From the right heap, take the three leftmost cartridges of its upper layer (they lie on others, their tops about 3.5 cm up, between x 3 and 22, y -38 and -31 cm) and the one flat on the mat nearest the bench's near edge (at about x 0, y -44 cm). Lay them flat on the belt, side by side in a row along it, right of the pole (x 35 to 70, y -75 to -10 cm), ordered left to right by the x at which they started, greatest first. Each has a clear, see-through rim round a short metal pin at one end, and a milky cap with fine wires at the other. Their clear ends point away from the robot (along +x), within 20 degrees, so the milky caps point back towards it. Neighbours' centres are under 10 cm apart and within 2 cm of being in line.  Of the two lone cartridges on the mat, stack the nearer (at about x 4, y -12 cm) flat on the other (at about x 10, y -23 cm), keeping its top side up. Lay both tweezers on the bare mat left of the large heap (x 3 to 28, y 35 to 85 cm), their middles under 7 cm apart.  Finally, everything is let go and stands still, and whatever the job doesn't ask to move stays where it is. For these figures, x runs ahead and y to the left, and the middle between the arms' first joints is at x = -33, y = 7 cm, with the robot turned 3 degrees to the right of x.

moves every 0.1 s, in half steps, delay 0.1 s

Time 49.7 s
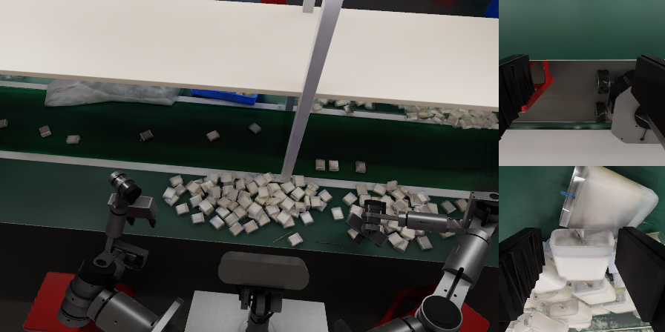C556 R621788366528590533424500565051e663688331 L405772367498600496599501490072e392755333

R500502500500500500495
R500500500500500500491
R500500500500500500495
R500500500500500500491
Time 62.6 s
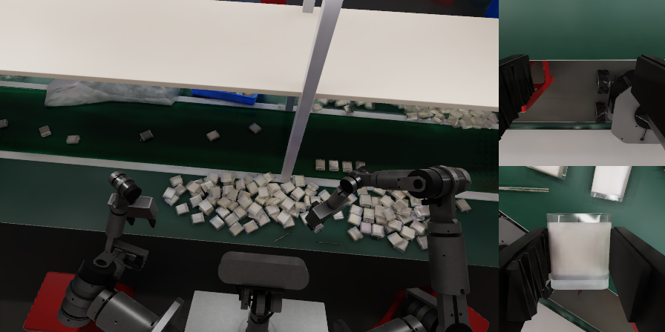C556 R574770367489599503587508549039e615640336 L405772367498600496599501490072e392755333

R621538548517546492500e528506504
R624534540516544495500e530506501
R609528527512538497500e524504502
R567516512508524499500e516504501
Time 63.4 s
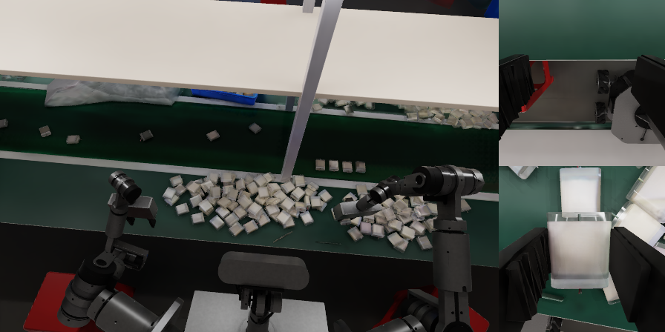C556 R602779376497598519599500514039e621642337 L405772367498600496599501490072e392755333

hold
R497508516e497512508
R492528549e496538526
R490544567e499560538
R492538551e501550530
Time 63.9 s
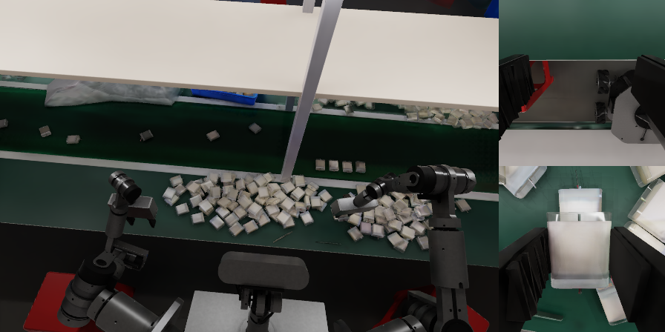C556 R601784385497598519599500514039e621646340 L405772367498600496599501490072e392755333

R498518518e501522512
hold
hold
hold
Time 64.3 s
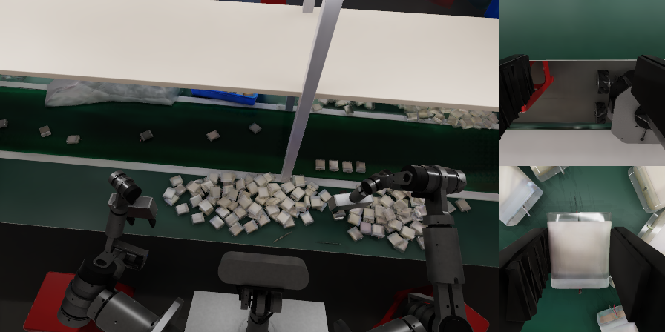C556 R601786388497598519599500514039e621651343 L405772367498600496599501490072e392755333

hold
R500510502500498500500
R502518502
R502512500500498498514
R500502500500498498512
R500496498e516502499
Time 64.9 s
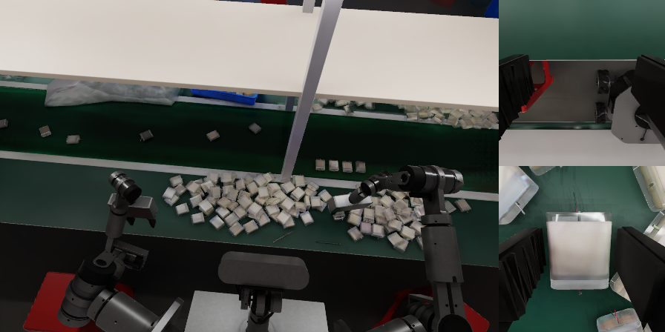C556 R601788388497598519599500515051e621652343 L405772367498600496599501490072e392755333

R500494500e520500496
R498470502
R500446500
R525426490
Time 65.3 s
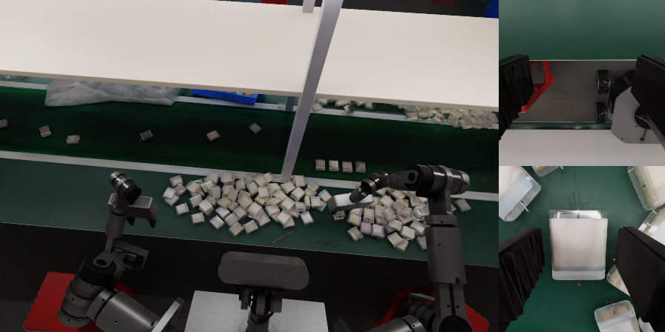C556 R601782387498598518599499516051e626648339 L405772367498600496599501490072e392755333

R550418476
R568422470
R577428465
R545458482
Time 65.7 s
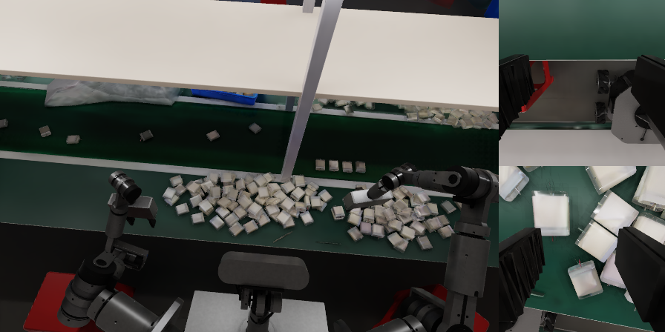C556 R615766380498598518599499516051e636639330 L405772367498600496599501490072e392755333

R508488501
R498500500
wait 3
L500488500
L500476500
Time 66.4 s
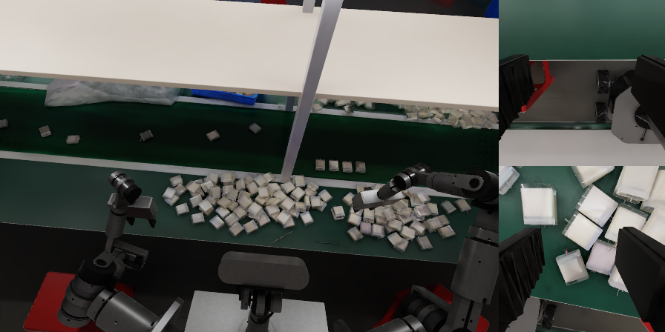C556 R617765380498598519599499516051e641636326 L405771366498600496599502490072e392753335

L502444502500500500460
L500416502500500500460e461436562
L503448506504500498477e449452536
L494484501502502502487
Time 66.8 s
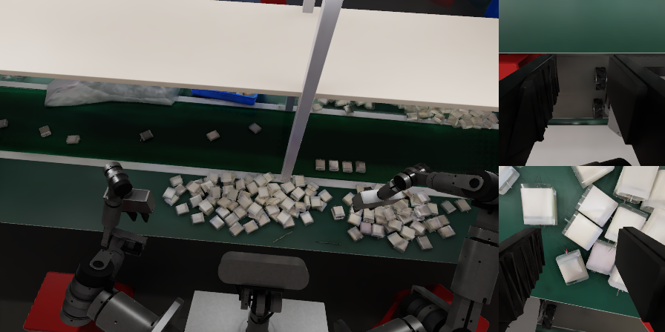C556 R617765380498598519599499516051e641636326 L405759367499600496600501490026e391747342

hold
hold
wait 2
L510502503498502498500e504500502
L543510510496510496500e519500506
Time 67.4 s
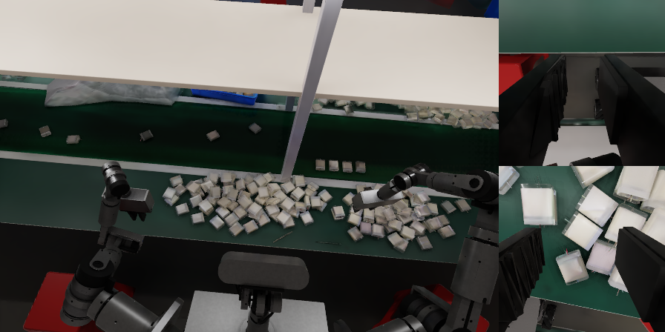C556 R617765380498598519599499516051e641636326 L406759367499600496599501490023e391746343

L586516519495518492500e537500513
L624522523493526489500e558496517
L659526523493534487500e574494522
L686530512493538487500e586488523
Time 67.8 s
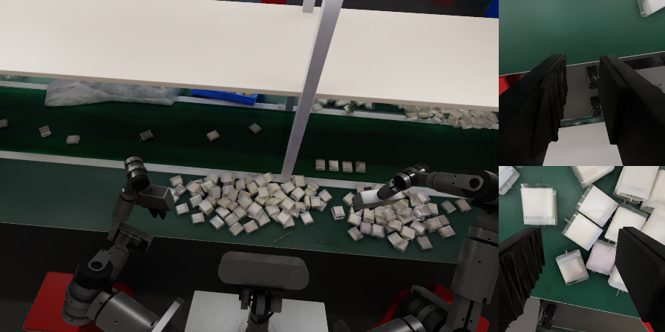C556 R617765380498598519599499516051e641636326 L433764372506599491595491471023e402744346

L703532501495540488500e596482520
L710532490499542490500e606474517
L713532478501540492500e611466511
L706534468505538494500e613460504
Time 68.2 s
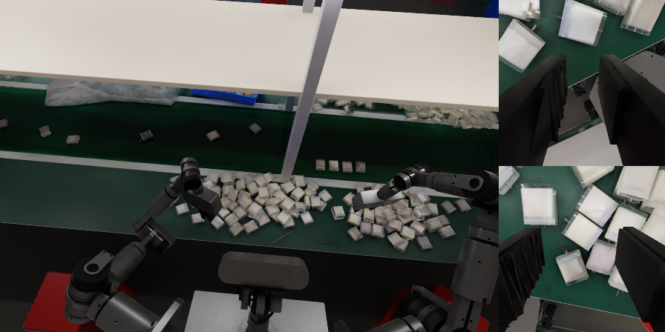C556 R617765380498598519599499516051e641636326 L479771371512598486581483444023e423739350

L692532466512538495500e610456497
L670530465516534497500e603454489
L652528471520530498500e595452484
L629524479524526498500e584454479
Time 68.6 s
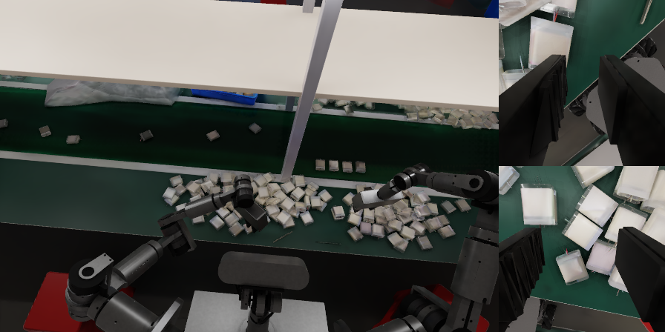C556 R617765380498598519599499516051e641636326 L518778364513599494562488423023e445730348

L605518487524522498500e568462476
L582510493520518498500e556466477
L558504499514514499500e541474482
L532502499508508499500e523486488
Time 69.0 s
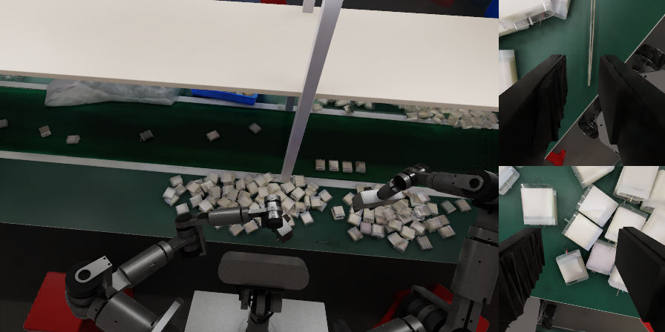C556 R617765380498598519599499516051e641636326 L537781362515599507550498414023e457723344

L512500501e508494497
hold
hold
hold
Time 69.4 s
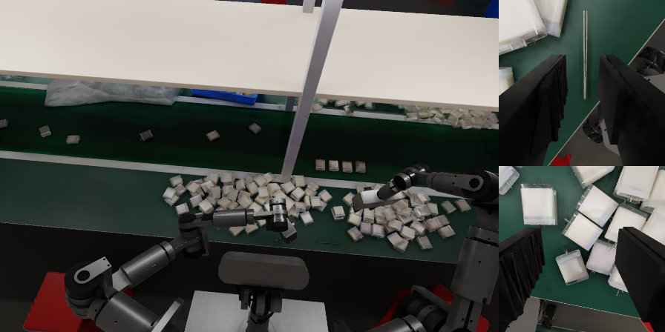C556 R617765380498598519599499516051e641636326 L539781362515599508549499413023e460722342

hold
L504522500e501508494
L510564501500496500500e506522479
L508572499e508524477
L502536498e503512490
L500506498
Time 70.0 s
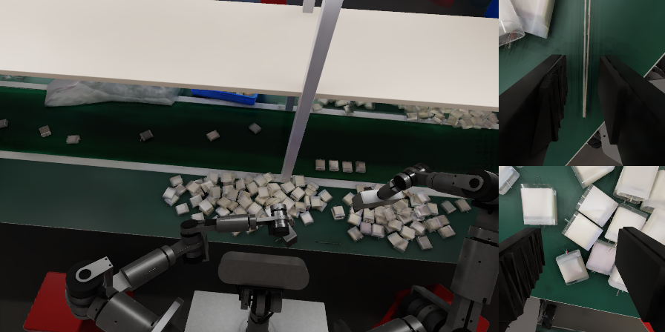C556 R617765380498598519599499516051e641636326 L540792362514599508551499414023e460725340

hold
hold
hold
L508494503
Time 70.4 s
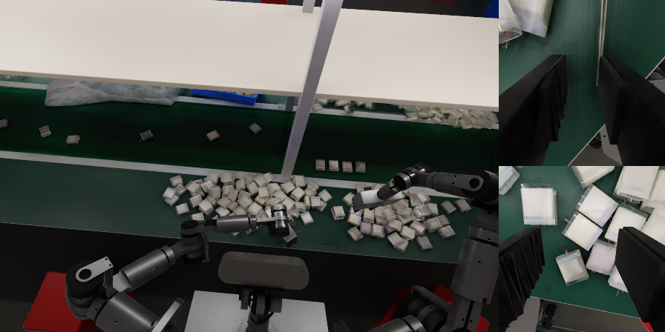C556 R617765380498598519599499516051e641636326 L540792362515599508551499414023e461724340

L516490505
L516490505
L510494503
L510498503504500496500e491488517
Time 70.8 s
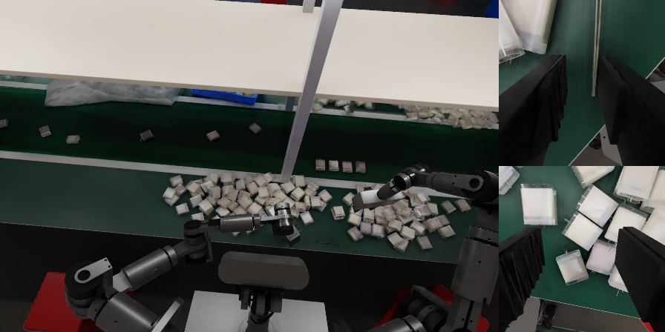C556 R617765380498598519599499516051e641636326 L543790363515599508551500414023e463722339

L514500505507500489500e480494524
L511502509507502491500
L508502505505502494500
L510502503505500492500
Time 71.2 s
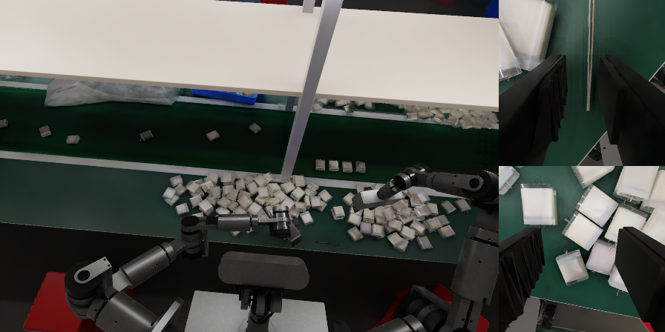C556 R617765380498598519599499516051e641636326 L547790364522597513550500413023e460722342

L508502503503500492500
L508502503503500494500e489492513
L508502503504500496500e491488515
L504500504506502496500
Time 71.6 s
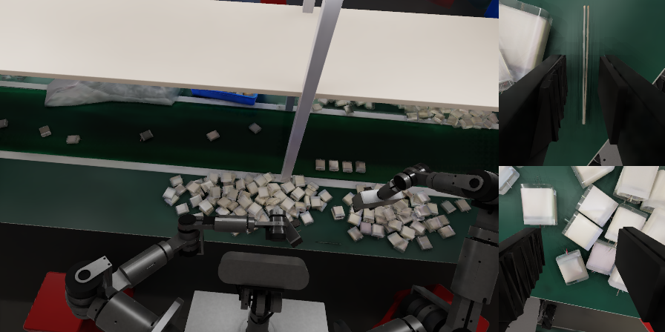C556 R617765380498598519599499516051e641636326 L549791364527595515550500413023e458723344

L504500504504500496500
L502502502
L504502502
L506502501e501486508
